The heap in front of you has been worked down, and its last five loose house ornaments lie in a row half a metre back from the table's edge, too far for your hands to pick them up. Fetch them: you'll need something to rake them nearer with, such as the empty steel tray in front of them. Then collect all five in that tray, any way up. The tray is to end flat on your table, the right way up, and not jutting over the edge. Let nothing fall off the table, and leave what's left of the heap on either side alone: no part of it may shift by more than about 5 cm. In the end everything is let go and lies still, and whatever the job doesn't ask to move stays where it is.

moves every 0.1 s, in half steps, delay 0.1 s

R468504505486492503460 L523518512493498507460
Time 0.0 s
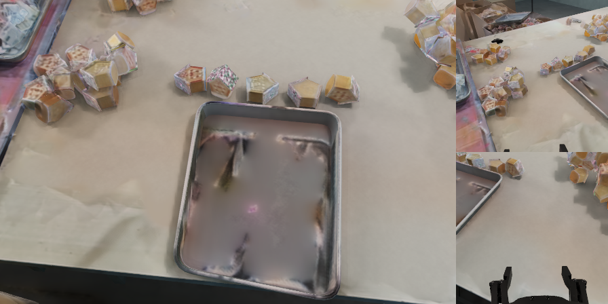C560 R625673301480562576596498527071e595652189 L387637329546557568583501444071e389619213

R439506509471484509460 L546536524487494511460
R407504518457474510472e607440531 L577550535481494516473
R389506522449470511491e628420559 L590560542476494520492e483474536
R399510519452470506500 L598560544476496520500e479464554
R413506518458474506500 L592560540476496520500
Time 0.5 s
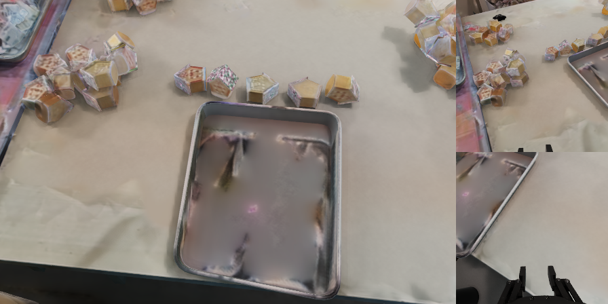C560 R604675304462579547590520540031e612641197 L400648338532572562587503451031e387616218

R439502515470482507500 L579554533479496518500
R463496513482488504500e541450553 L567542530483498518500
R471498511486492503500e548430538 L554534525487498513500
R478502506484492499500 L542526522489498513500e490370569
R478504504482490500500 L534522519489498511500e510288585
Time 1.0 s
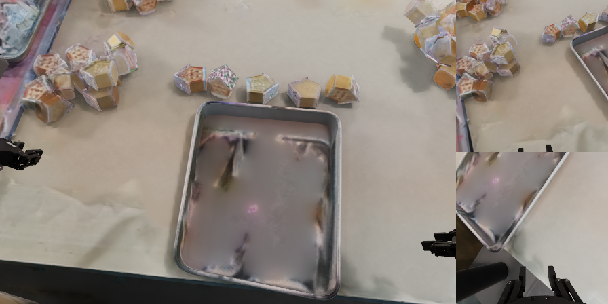C560 R589676306451584522582536546031e626627213 L419660346520584551589506454031e384603235

R473502508484490501500 L521530514487498515500
R471500513484492501500 L505534508488496519500
R471498513484492501500e512446563 L521532510489498513500
R473496514484490499500 L527528512489500509500
R472494519486490501500 L527524514491498509500
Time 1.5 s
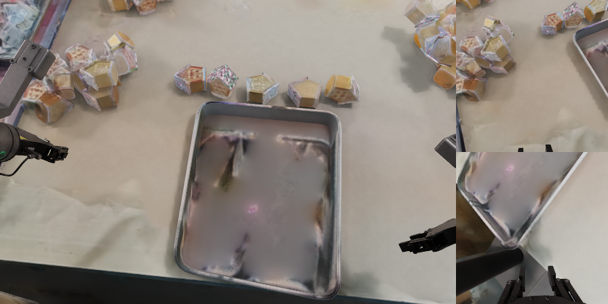C560 R580678306447585503576546545031e631614228 L426666350512589543589510456031e389573254

R454494520480488506500 L530526517491496511500e527504558
R439500519476488506500 L536528519489498511500e529514560
R434506530482496504500 L554540525485496511500
R433514534490506505500 L565548532483494514500
R456522526504516502500 L581560529487492511500
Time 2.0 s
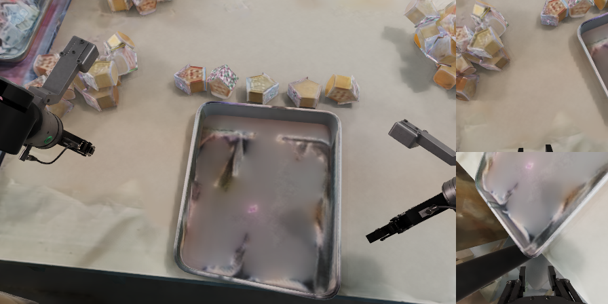C560 R565679310442580485571558541031e627606246 L435673355500594534590514459031e398573270

R479524516514522499500 L592570514497490494500
R492514503508514499500e512496477 L566552498499494490500e503594514
R497506494e506482497 L525526490497498494500
R504500500
R502496502
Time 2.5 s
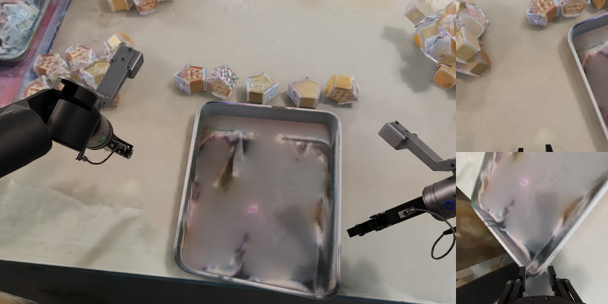C560 R561683313441581496575556536031e627607246 L448683358499595532592514463031e402592278

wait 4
L498498502e500498498
L490496503502498498500e496494496
L480494506504494496500e491488491
L470494507505490493500e487482485
L464492505507488491500e484478479
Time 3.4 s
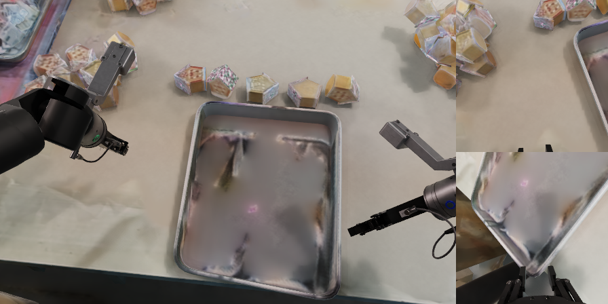C560 R561682313442581496575556536031e627606246 L446682360500594534593512467031e400591277

L456488506509484491500e480476474
L449484509511482489500e477474468
L445484509513482485500e475474462
L436482506515478483500e472474454
L434482504518476480500e470478450
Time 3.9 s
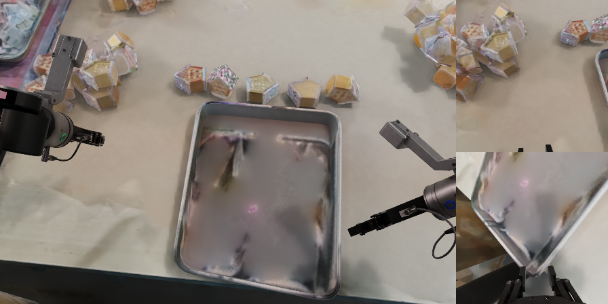C560 R561682313442581496575556536031e627606246 L433678363505590544598503483031e395585269

L434480502520476476500e471482444
L436482498520474474500e471490442
L438482497524474472500e473498440
L445484493525474470500e474506438
L451486490525474468500e476514438
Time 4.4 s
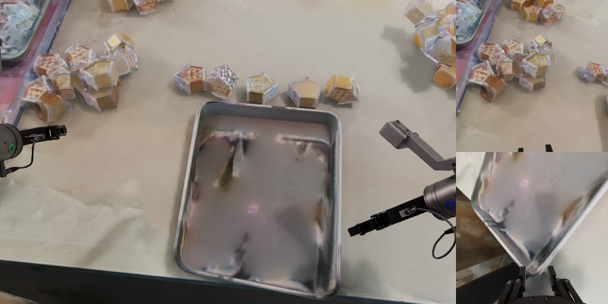C560 R561682313442581496575556536031e627606246 L417673364512576564598481504031e388583255

L463488489527476467500e479522442
L473490488529476467500e483530445
L485494485529476465500e485538449
L497496484529478465500e490546455
L511498483529482467500e493554461
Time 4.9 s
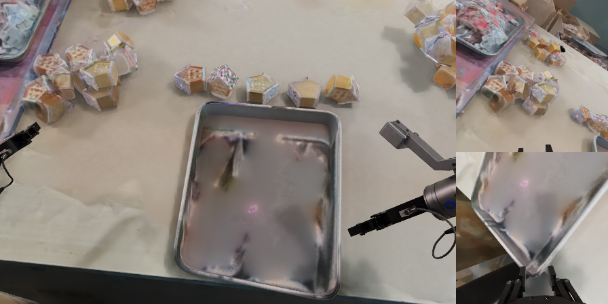C560 R561682313442581496575556536031e627606246 L409669362515552584585450516031e383589242

L521500482529482465500e498544476
L533502485525484470500e503548486
L545494490528486471500e505556490
L553490491526490474500e508554495
L557494489522492476500e510550501
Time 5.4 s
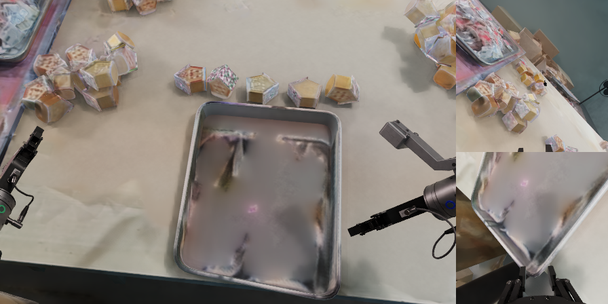C560 R561682313442581496575556536031e627606246 L414668359510524596566426512031e383603236

L559490491520494478500e511548507
L562490493518496480500e513544511
L560488493517496482500e513538513
L556488493513498487500e511532515
L550488494511500489500e511526513
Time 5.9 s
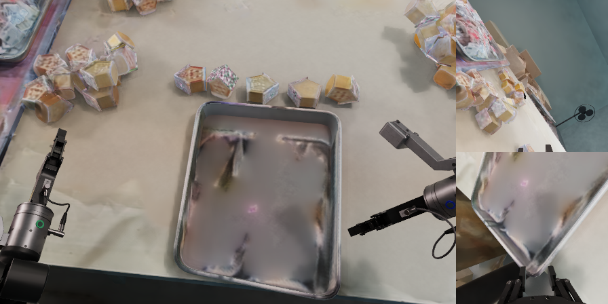C560 R561682313442581496575556536031e627606246 L427665356507506600552415502031e386614237

L540488495509500491500e509520511
L532492495507500493500e507516509
L522494496e505510508
L512498497e502502504
L506498499
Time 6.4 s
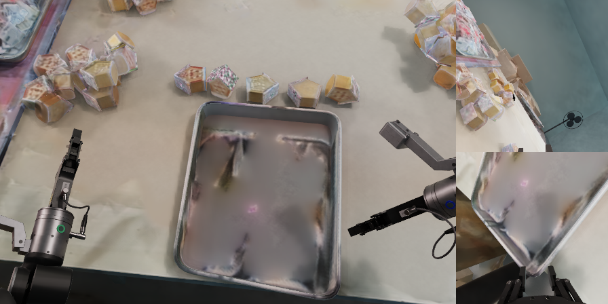C560 R561682313442581496575556536031e627607245 L434663355506499600547412497031e388619240

hold
hold
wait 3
R501510506512514499500 L523516490495506510500
R501518514524526496500 L543534482490512521500
R505528510530538495500 L562548474487516529500
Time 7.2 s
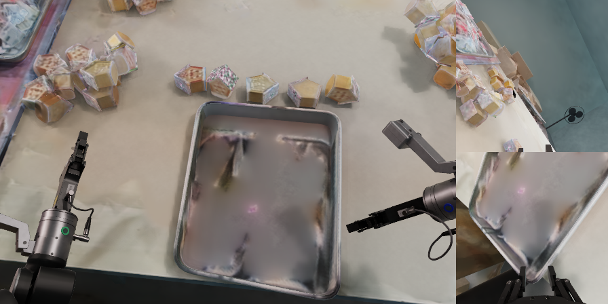C560 R561684316442582506578553534031e629607242 L437665354509502600552415497031e388619241

R501530512538546495500 L572556472483518536500
R502536504538548495500 L581562467481520536500
R498536500536544497500 L583562467481522538500
R498538498534544495500 L585564466481522538500
R496538500534544495500 L585564466481522538500
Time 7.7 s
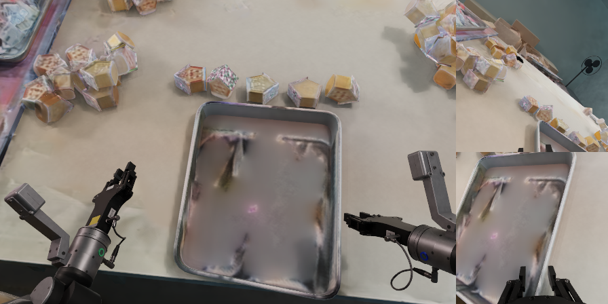C560 R563690324461572557591539514031e632608228 L456681346522523595578437497031e390621245

R490540501534544497500 L582560469483522536500
R488542501534544497500 L578554471483520534500
R484540499528536498500 L564546476486516527500
R486536497522528500500e459582516 L556534479490514521500
R490522499510514501500e476548502 L529520489495508512500
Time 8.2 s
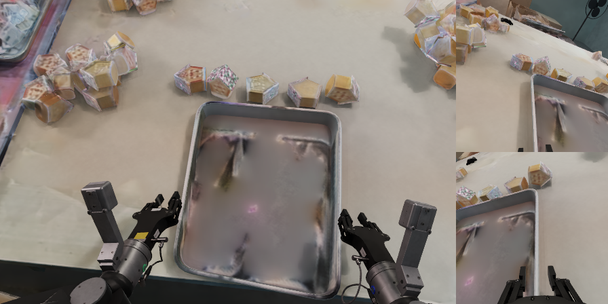C560 R563696327493549587594534489031e627622231 L475696338527545585592463490031e395628250

R493516495 L510504499
L496502502
L496502500
L496502500
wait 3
R494518503 L504520502
R489536507 L510538503
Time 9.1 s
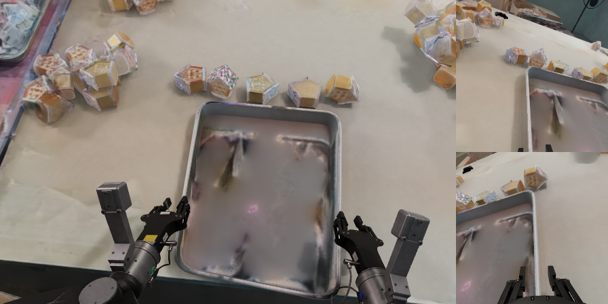C560 R563699327496547588593534486031e624628231 L478698338528546584593466488031e397630252

R485542507 L516546501
R484544505 L516544501
R486538501 L514538499500498500500
R488534499 L512532497
R492518499 L508518497
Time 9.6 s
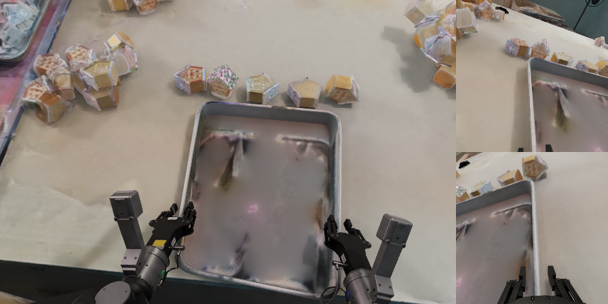C560 R560709329496547588593534486031e620634234 L480708338527546584593466489031e401636253

R496506498 L504506498
hold
hold
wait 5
R500500500500500500469 L500500500500500498469
R500500500500500500469 L500500500500500498469
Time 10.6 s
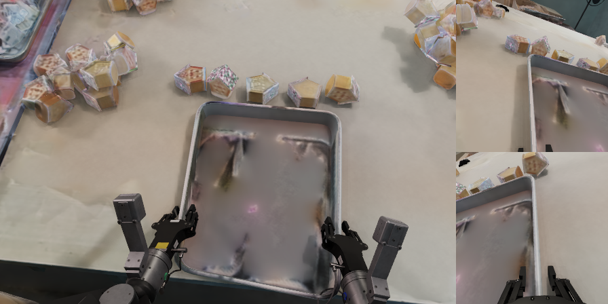C560 R559710329496547588593534486024e619635234 L481709338527546584593466489025e403637253

R500500500500500500482 L498500502498500500483
hold
R502486500 L498486500
R500472500 L498472500
R502456504 L498456504
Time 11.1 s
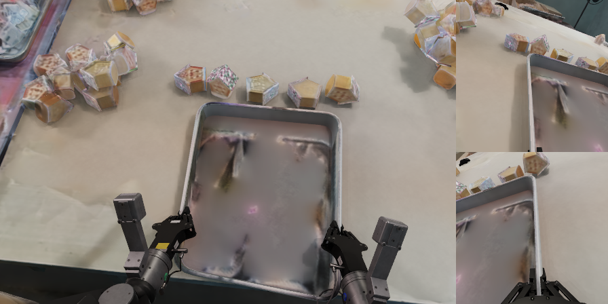C560 R559709328496548588593534486004e619634234 L481708337527548583593466489004e402636253

R505444508 L501444508
R515434509500500500496 L511432509502500500497
R521428510 L517428509498500500497
R529422511498500500496 L525422510498500498497
R531422511496502500496 L527420512498500498497
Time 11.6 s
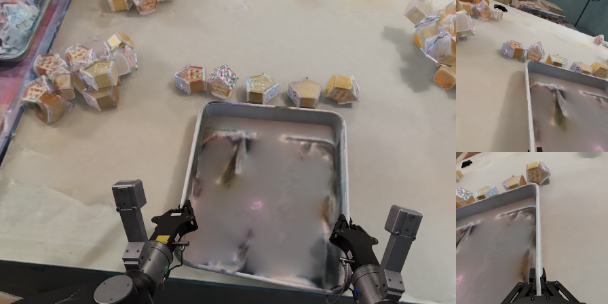C560 R561697327495551586593534485005e624627232 L483697336527551582594467490004e399632254

R533418513498502500496e526458472 L529420511498500498497
R531418513498502500496e523458470 L529418511498500498497
R533420509498502500496 L529420510496500498497
R533420509498500500496 L529420510496500498497
R533422511500500500496 L529422510
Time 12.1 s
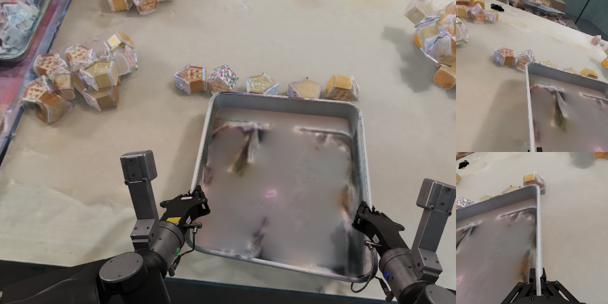C560 R567681327494557582593534483004e630616227 L490680337526557578594467493004e399629258

R531428513500502500496 L527428510500500498497
R519454510 L515454509
R511472511 L507474509
R507488507 L502490504
R507490505 L502492504
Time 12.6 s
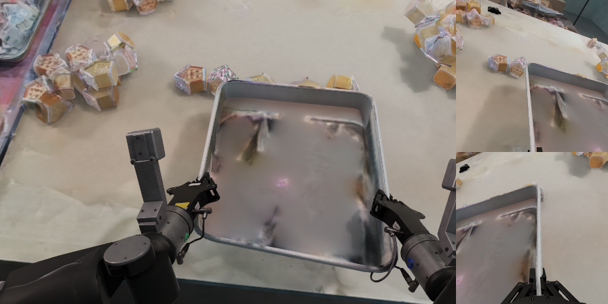C560 R571672328494558581592534482005e633609224 L494671338526558577594466494004e401629262

R507490505 L502492504
R507490507 L500492504
R505492506 L500492502
R504494504 L500494502
R504496504
R502498502
hold
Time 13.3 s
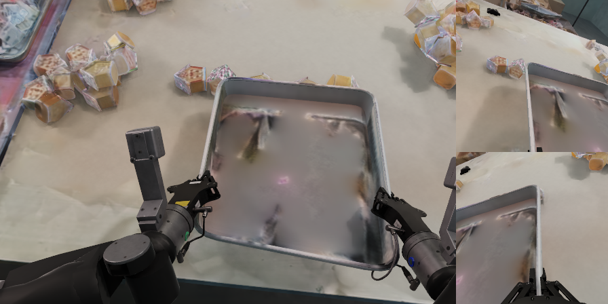C560 R571671329494558582592534482004e633609224 L494669338527557578594466493004e402629262

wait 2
R508498517 L505498516
R513496535 L511496533498500502497
R519492553498500500496 L517494555
R522490562496500500496 L520490565498500500497
R522486568 L520490570496498500497
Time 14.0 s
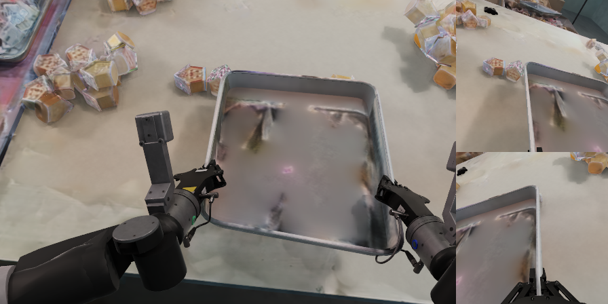C560 R574670336495559581592533481004e632610226 L497669345527559576594466493004e405630266

R522486570498500500496 L520488572
R522486568 L522488570498498500497
R522486568498500502496 L520488570
R522488568496500502496 L520488570498498500497
R520488569e481524538 L520490570496498500497
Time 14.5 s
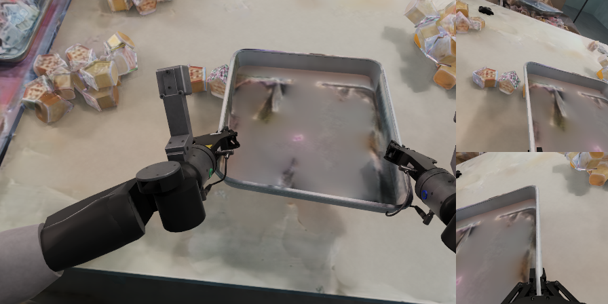C560 R580668352495562579592533480004e629613235 L503667361527561574594466494004e415630276

R520486569498500500496e479524538 L520488570
R520488567496500502496 L520488570498498500497
R520492567494500503496 L520492569494498501497
R518492569494500503496 L518492571494498501497
R512498567490500503496 L512500569490498501497
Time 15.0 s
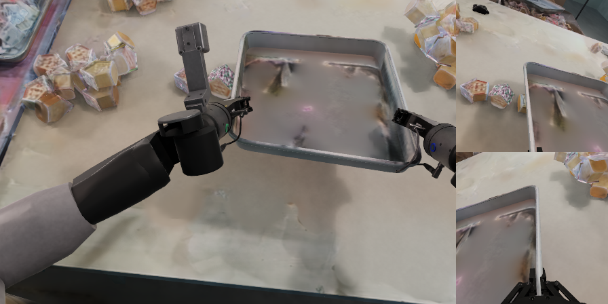C560 R586666369495565576592532479004e624617246 L509665378527565572594466496004e426628285

R510506563486500503496 L510508567486498503497
R505512560484500503496 L505514562484498503497
R503514556482498504496 L503516556482498504497
R498514544482498504496e449498561 L500518546482498504497
R497512534482500504496e449496555 L499514538482498504497
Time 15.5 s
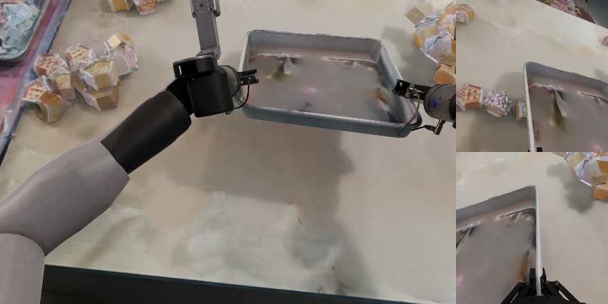C560 R589670383493575566592530475004e615617260 L512668392526575561595468500004e439622293

R491506493488500503496 L492506495486498501497
R488494455492500503496 L488498455492498501497
R488496433494498503496 L490498435496500500497
R490498429494498501496 L490500433496500502497
R488498429494498501496 L490498433494500503497
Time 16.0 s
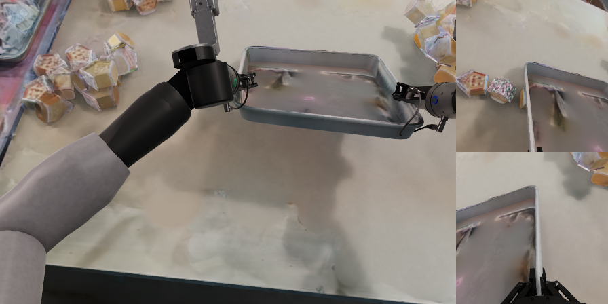C560 R588670376493581558591529471004e614617260 L511669385524580554595469504004e439621293

R488498429494498501496 L488498433494500501497
R488498429 L488498433494500501497
R488498427494498503496e526510452 L490498431
R490500427494498503496e522510452 L490498433496500500497e457490488
R488502427494498501496 L488500431494500503497e457482490
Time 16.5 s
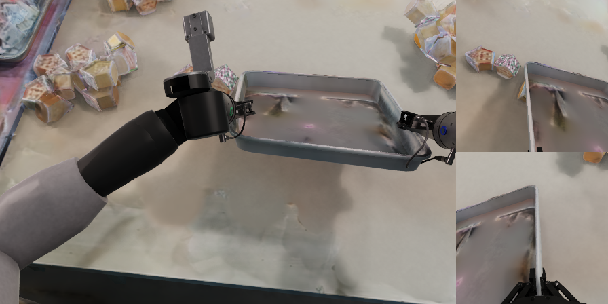C560 R586668359492583555591528470004e622618249 L509668368524583550595469505004e429625288

R484502427494498501496 L484496433
R486498427 L486496433496500502497
R488500427494498501496 L488500431
R490502427494498501496 L488500431496500500497e465484489
R488500427494498501496 L488500431496500502497e465476491
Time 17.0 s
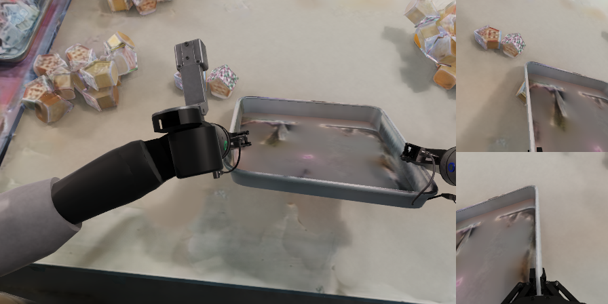C560 R583667341492585552591528468004e628615237 L506666350524585547595470507004e420623285

R488500427494498501496 L486498433496502504497
R488500427 L488498433
R489500425496498500496 L488500431496500502497
R489502425494498501496 L488502429494500501497e473474492
R487502425494498501496e510470453 L486500431e472462496
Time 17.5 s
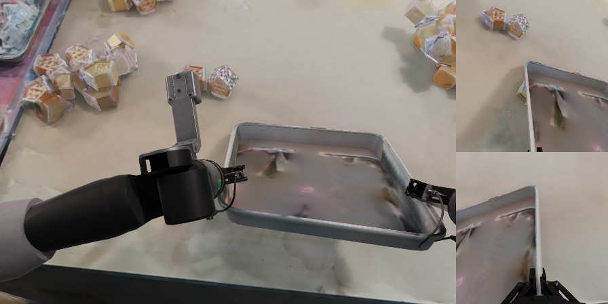C560 R581666323491587549590527467004e633608225 L504665332523587544595471508004e414619282

R488500429494498501496 L486498435496500502497
R488502433494498501496 L487498441
R492504453 L490500459
R493502461 L491500467498500502497
R493502462496498500496 L491502469
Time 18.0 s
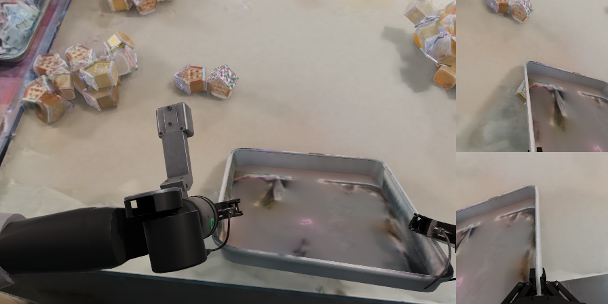C560 R579665309491588547591527467004e635600216 L502664318523588542595471509004e409612281

R493504464494498501496 L491502471498500502497
R494506472 L492504479
R497502490 L494500497
R498502502 L497500508e501480508
R499500508 L497500512e503478508
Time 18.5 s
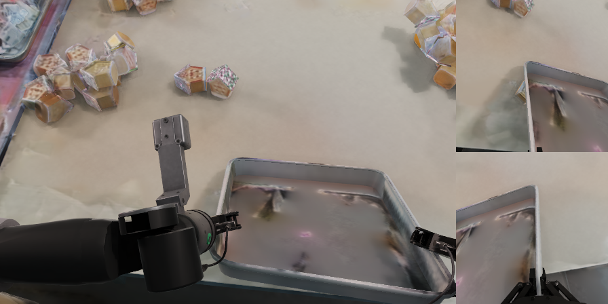C560 R578665305491589545591526467004e635596213 L501664314523588541595471509004e408609281

R499498508 L495498514
R499498508 L497498514
R499500508 L497500514
R501498508 L497500514
L497500508
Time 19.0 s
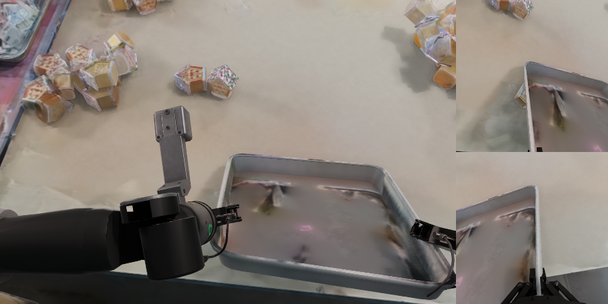C560 R578664307491589545591526467004e635598215 L501663316523588541595471508004e408606282

L496502504
L496504504
R498504498 L496504504
L496504502
L496504502
L496502502
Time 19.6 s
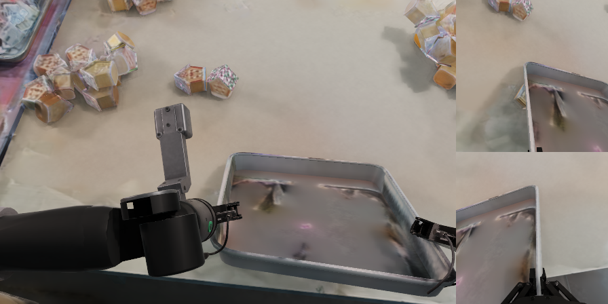C560 R578664308490589545591526467004e635600216 L501663317523588541595471508004e407606282

L496502502
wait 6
R489498513504500500496 L487500515502500502497
R478496528508500499496 L474496528508500501497
R464492545514500499496 L462492546514498499497
R456492552516500499496 L454492552514498499497
R455492554516500499496 L452494552514498499497
R455492554516500501496 L453494554516498499497
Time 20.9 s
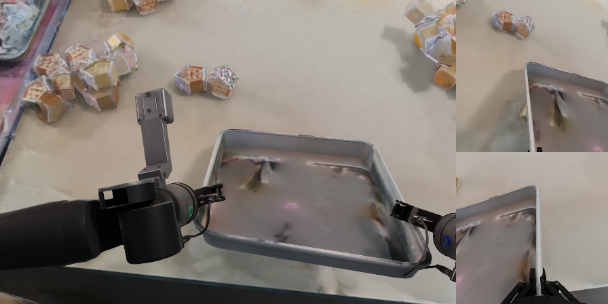C560 R572662317492584553591528470004e633609224 L494661327524584549595470505004e402604277

R453492554516498501496 L453494554516498499497
R453492554514498499496 L451494555514498499497
R453492556514500499496 L453496556514498499497
R455494558514500501496 L453498558514498499497
R457498560512500501496 L457502560510498499497
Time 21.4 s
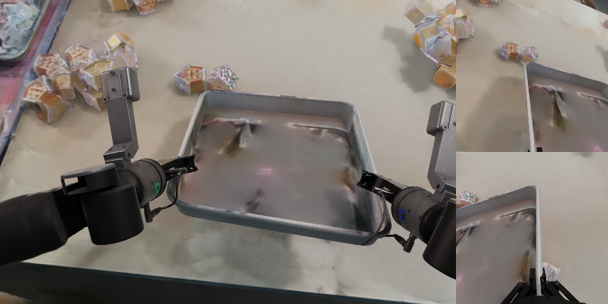C560 R561660332494576565592530474004e626621237 L484659341526575561595467501004e395602269

R459498562510500501496 L459504562510498501497
R461498564510500501496e469512553 L461504564508498499497
R463500563508498501496e470506551 L463506563506498499497
R468500567508498499496 L468508565506498499497
R470502567506500499496 L470510567506498499497
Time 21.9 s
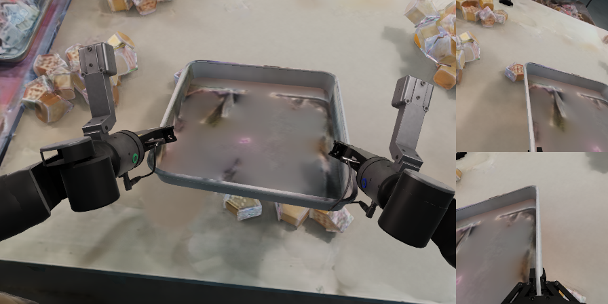C560 R553661347494571570592532476004e618626249 L476659357526570566594467498004e394602267

R472504565506500499496 L472512567
R472504567506498499496 L472510567504498500497
R472504569506498499496 L472508569506498499497
R470504567 L472508569
R470506565506500501496 L472510567504500500497
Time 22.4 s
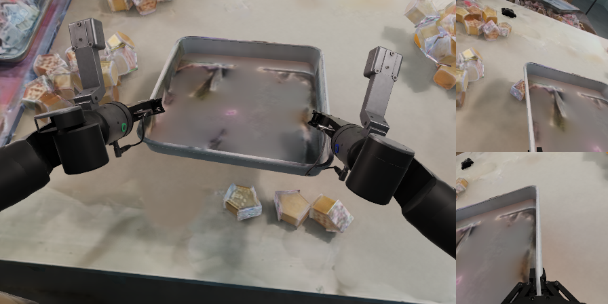C560 R547663364494568573592532478004e608628260 L469662373526567569594466497004e397603271

R472504567506500501496 L472508569506500499497
R476506566 L476512566502498500497
R480506566498500500496 L480512568498498502497
R486508566492500501496 L488514565492498503497
R491510563488500501496 L493516563486498501497
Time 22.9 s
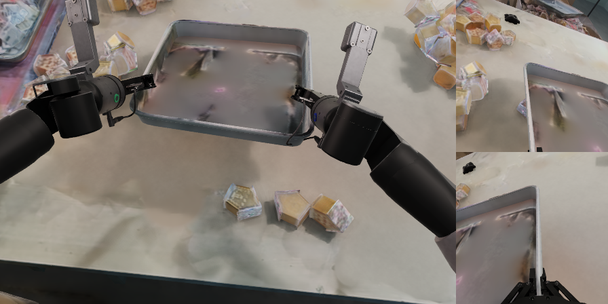C560 R542666381494568573592532478004e596627270 L464665390526567569594467497004e403605278

R499512556486500503496 L501516558484498501497
R501510552486500503496e445478537 L503514554484498501497
R501508534484500503496e450480530 L501512536486500501497
R496506520484500503496 L498508522486498501497
R492498483490500503496 L495500484490498501497
